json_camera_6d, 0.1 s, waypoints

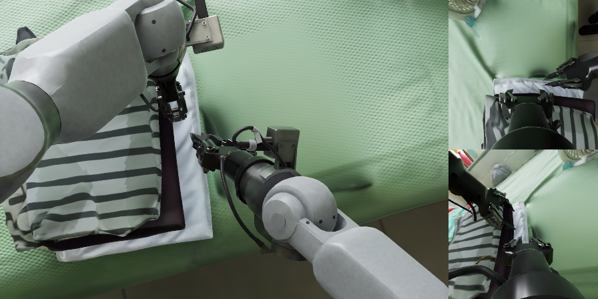R -42 -21 1199, -48 -35 80, 86 -1 52, 20. L -83 -95 1186, 4 19 98, 24 95 -19, 88. Camera 1168, 0 -32 -95
{"right": {"position": [-0.042, -0.021, 1.199], "rotation": [0.174, -0.937, -0.303, 0.857, -0.008, 0.515], "gripper": 0.020}, "left": {"position": [-0.083, -0.095, 1.186], "rotation": [0.970, -0.242, 0.003, 0.238, 0.952, -0.193], "gripper": 0.088}}

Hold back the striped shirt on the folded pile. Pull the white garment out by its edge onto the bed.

{"right": {"position": [-0.041, -0.019, 1.199], "rotation": [0.163, -0.937, -0.308, 0.862, -0.017, 0.507], "gripper": 0.000}, "left": {"position": [-0.083, -0.094, 1.187], "rotation": [0.969, -0.246, 0.008, 0.243, 0.952, -0.185], "gripper": 0.088}}
